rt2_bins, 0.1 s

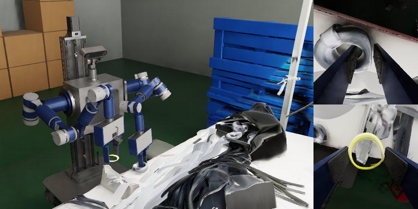R 534 -218 165, 0 0 -100, 32 -95 0, 59. L 489 -3 23, 7 4 -100, -34 94 1, 25. Base. Camera 1604 -915 869, -70 63 -34, 67 74 0

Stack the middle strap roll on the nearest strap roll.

0 128 128 128 128 128 128 97 126 131 140 127 129 127 126 128 128 128
